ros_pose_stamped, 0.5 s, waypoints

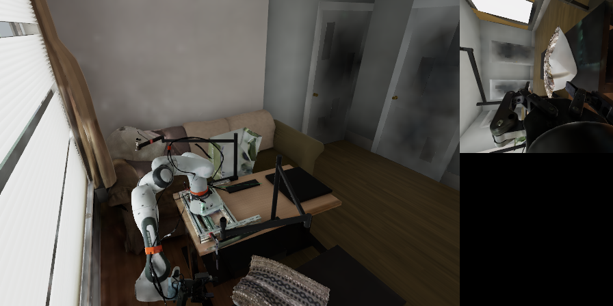R -591 119 310, -22 -95 -23, -6 25 -97, 89. Camera -1260 355 1362, 81 -37 -46, -42 -91 0
pose: {position: {x: -0.5914, y: 0.1186, z: 0.3097}, orientation: {x: -0.042, y: -0.784, z: 0.611, w: 0.106}}
gripper: {position: 0.0889}

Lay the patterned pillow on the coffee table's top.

pose: {position: {x: -0.5909, y: 0.1201, z: 0.3094}, orientation: {x: -0.039, y: -0.785, z: 0.611, w: 0.100}}
gripper: {position: 0.0887}
